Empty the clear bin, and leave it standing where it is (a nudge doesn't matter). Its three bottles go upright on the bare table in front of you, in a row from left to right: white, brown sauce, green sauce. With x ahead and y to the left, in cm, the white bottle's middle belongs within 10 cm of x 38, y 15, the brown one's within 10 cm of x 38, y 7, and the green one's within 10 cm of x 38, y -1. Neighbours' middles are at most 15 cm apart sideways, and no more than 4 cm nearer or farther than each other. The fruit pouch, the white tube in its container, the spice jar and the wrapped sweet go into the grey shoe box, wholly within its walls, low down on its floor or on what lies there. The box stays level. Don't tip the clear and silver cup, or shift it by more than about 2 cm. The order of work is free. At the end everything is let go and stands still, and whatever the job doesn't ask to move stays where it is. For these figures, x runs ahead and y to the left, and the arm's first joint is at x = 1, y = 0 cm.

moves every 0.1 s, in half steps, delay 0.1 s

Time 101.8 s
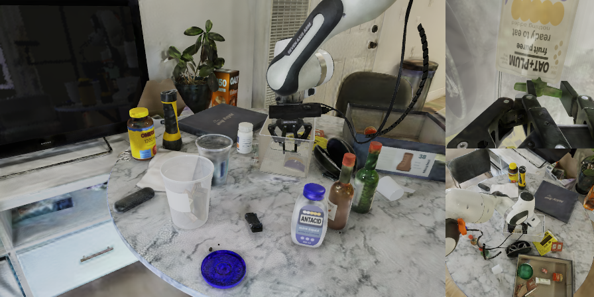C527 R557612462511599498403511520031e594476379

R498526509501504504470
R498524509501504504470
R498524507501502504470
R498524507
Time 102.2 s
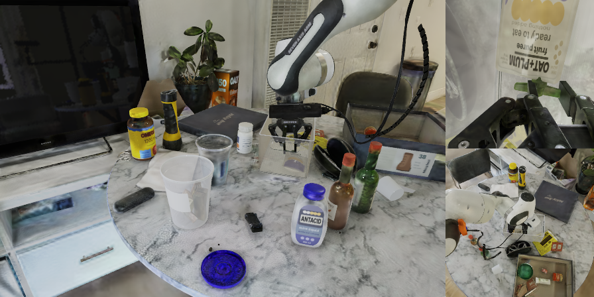C527 R557612462510599497403510521030e594476379

R498524507
R498524507
R498524507
R501502504
R506480500
R508434498
R510390497
R508344498
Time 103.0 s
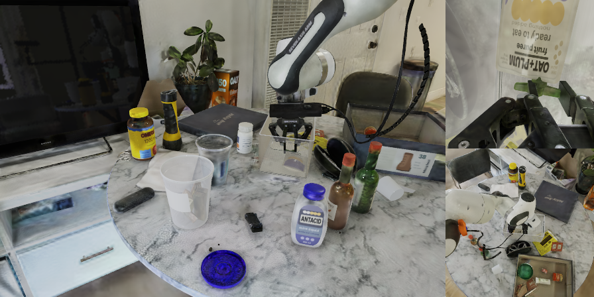C527 R557610463509600498403509521030e595474378

R511312495
R513314488
R516328483497498495490
R519368478498498492490
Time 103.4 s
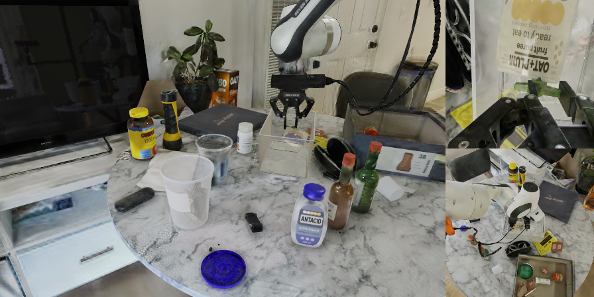C527 R556588466506600499403506523030e598463375

R519402478498496492490
R517442479498498492490
R516468483498498492490
R517482485498498492490
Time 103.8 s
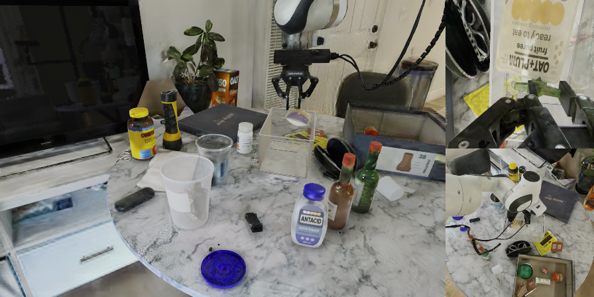C527 R556575465506600499403506522030e601455371

R515486488498498492490
R514484490498498492490
R514482490500498494490
R511480493
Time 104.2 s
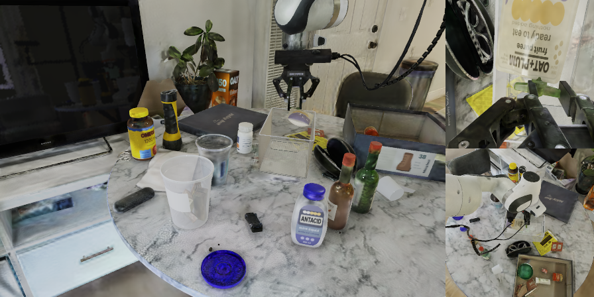C527 R557575464507600498403507522030e601455370

R506482492
R504488493
R503496495
hold
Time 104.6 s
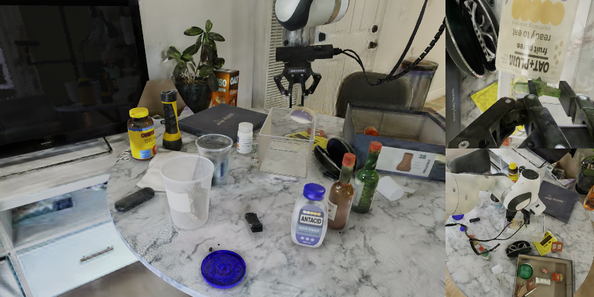C527 R558573463509600498403509521030e601453369

R500504500
R499504502
R497502505
R497502505
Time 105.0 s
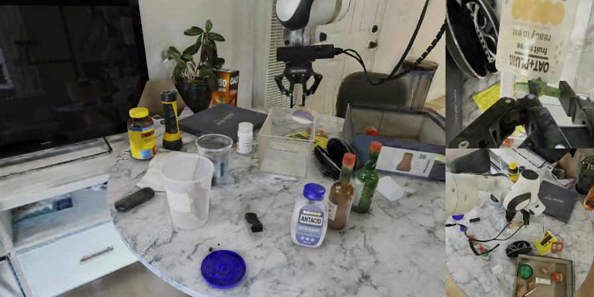C527 R559573463509600498403509521030e602453369

R497502505
R497502505
R497502505
R497502505
R497502505
R497502505
R497502505
R497502505
R497502505
R497502505
R521502511
R546502519499500498490
R595502533499502498490
R637502543499502496490
R669502547497502497490
R681500546
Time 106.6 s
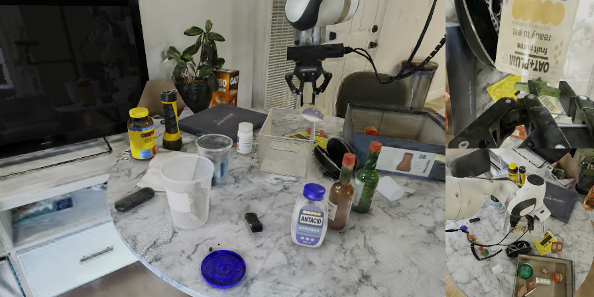C527 R571573468511599498404511524030e604453371

R682498539498500499490
R677496536498500499490
R672494532
R668492533498500501490
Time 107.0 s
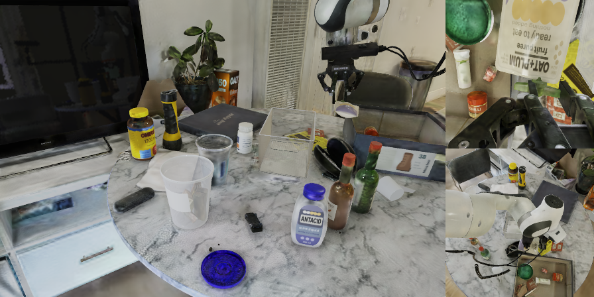C527 R599573477514599497405514527030e612453375

R668494535498500501490
R669496538498500499490
R666498541
R664502548498498499490
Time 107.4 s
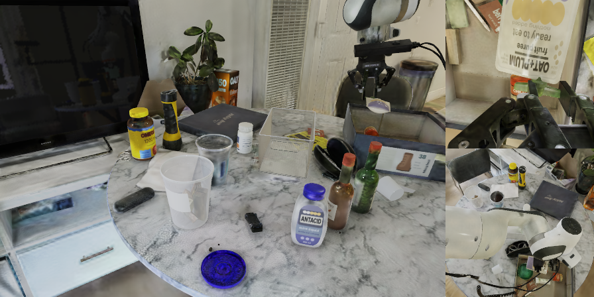C527 R626572483516599496406516529030e620453379

R656526552498500499490
R651550556
R610602548
R569644542
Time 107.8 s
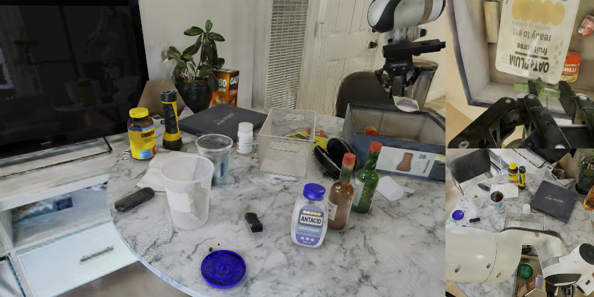C527 R651574489518598496407518531030e627458384

R525668533
R499678527
R490648523
R491616521
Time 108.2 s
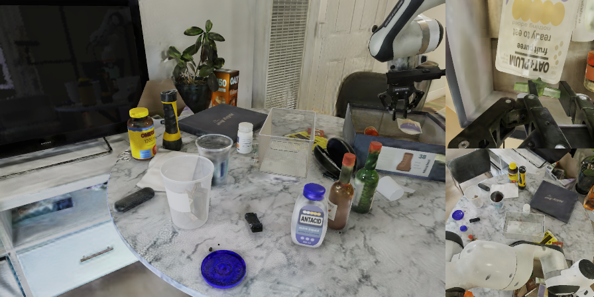C527 R658596491519598494407520530030e629471392

R495576520
R496548518502500506490
R497528513502502506490
R496520507502502508490
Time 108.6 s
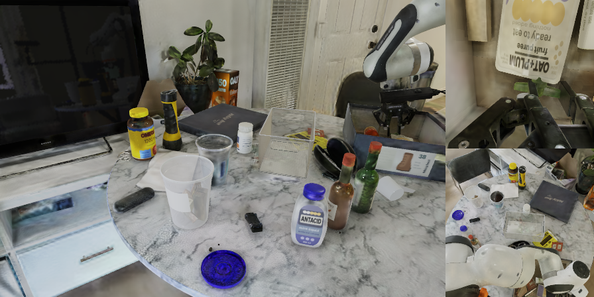C527 R657609491520598494406521528030e629481396

R495514505502502508516
R495510505502502508516
R495508505502502508516
R495508505502502508508
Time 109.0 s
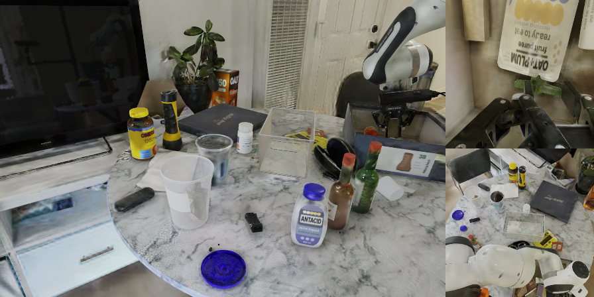C527 R657610492520598494406521528042e629482396

R495508503502502508500
R497510503502502508500
R499508502502502506500
R501506502
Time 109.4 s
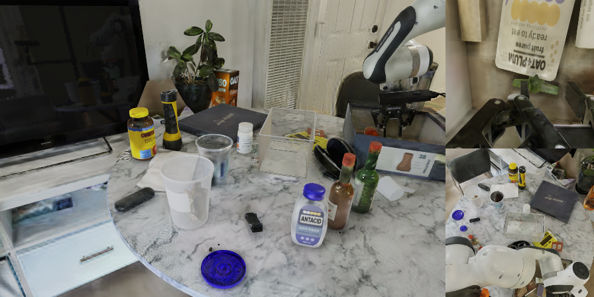C527 R657611492518598495406519530046e630482396

R499504502
R499502502
hold
hold
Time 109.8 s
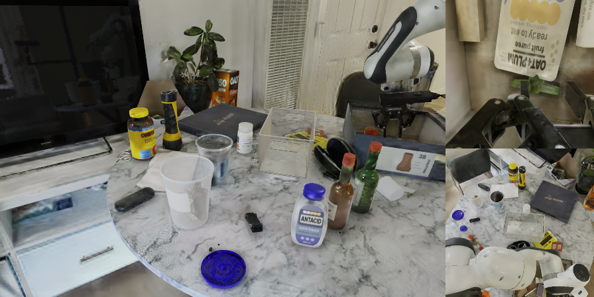C527 R657611492517598495406518530046e630483396

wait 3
R500474500
R500450500
R501398498
R502352491
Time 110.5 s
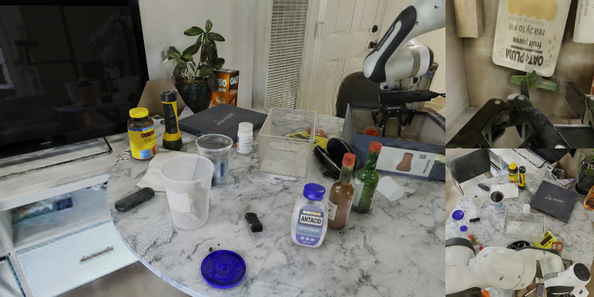C527 R656610494517599496406517530046e630481396

R501314481
R500296469491500498500
R499306457491500498500
R500326452491500496500
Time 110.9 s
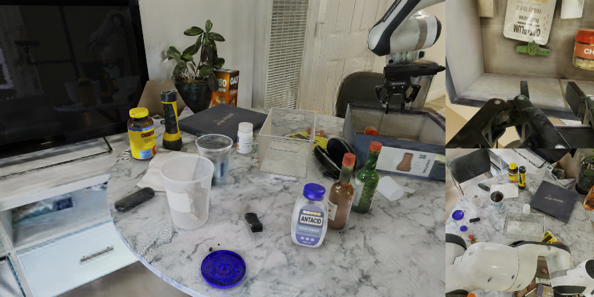C527 R656586499515599499406515530046e631471392

R501370450491500496500
R503406450490500494500
R506448453490500494500
R507474457490500494500
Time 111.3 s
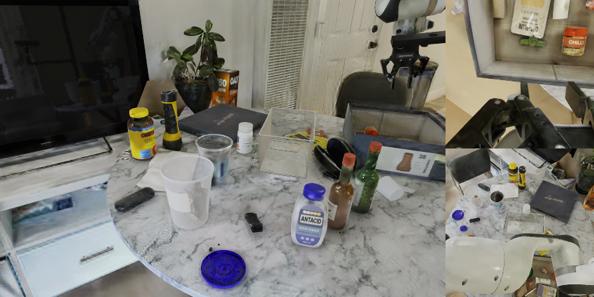C527 R655566498514599499406514530046e631460387

R508490459490500494500
R508492461492500492500
R507490463492500494500
R507488465492500494500
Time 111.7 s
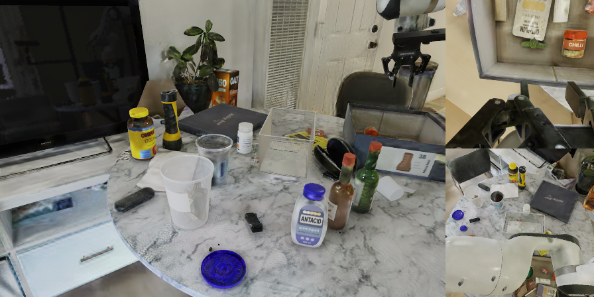C527 R656566496515599498406515529046e631459386

R505488470495502495500
R503488479
R500492485
R498496494
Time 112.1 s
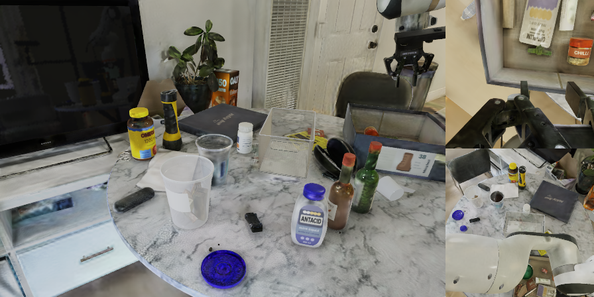C527 R657564493517598495406517528046e630457385

hold
R501502502
R501504504
R502504506
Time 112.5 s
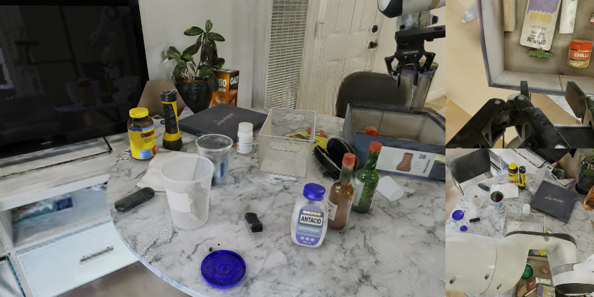C527 R656564492517598495406518529046e630456384

R500502506
R500502506
R500502506
R500502506
R500502506
R500502506
R500502506
R500502506
R500502506
R500502506
R502502506
R501504504
R501502504
hold
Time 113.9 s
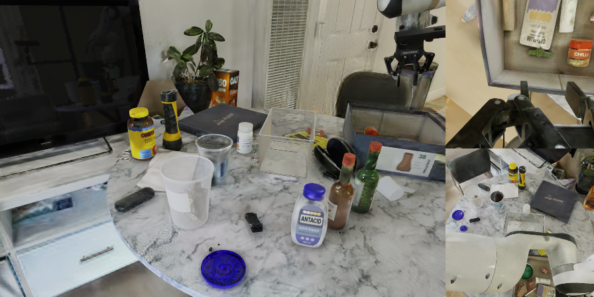C527 R656564492517598495406518530046e630456384

hold
hold
hold
hold
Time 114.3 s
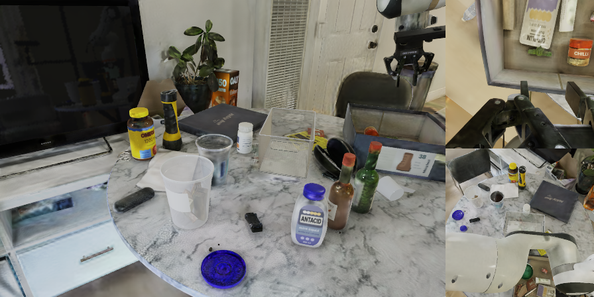C527 R656564493517598495406518529046e630457384

hold
hold
hold
hold
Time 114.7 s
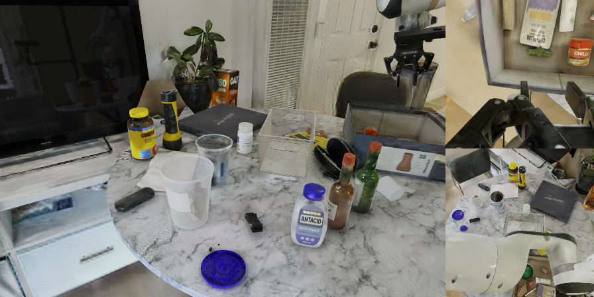C527 R656564493517598495406518529046e630457384

hold
hold
hold
hold
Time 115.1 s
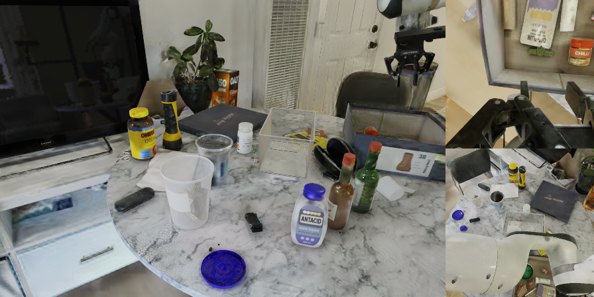C527 R657564493517598495406518530046e630457384

hold
hold
hold
hold
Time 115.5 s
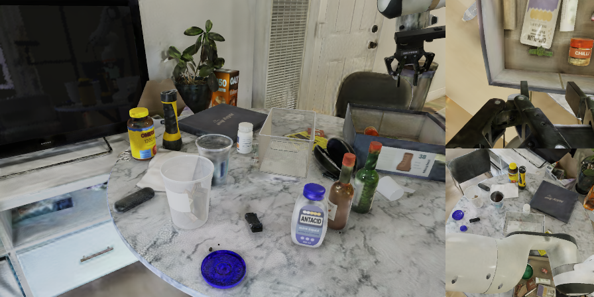C527 R657564493517598495406518530046e630457384

done
